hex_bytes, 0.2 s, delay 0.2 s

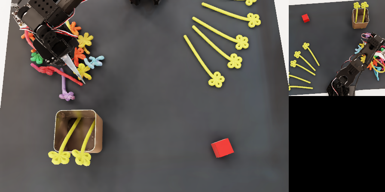R -170 525 210, 2 100 3, 80 -4 60, 16. Camera 561, 0 97 24, 100 0 0

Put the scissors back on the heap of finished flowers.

7FF7FC8058397F7801FFF
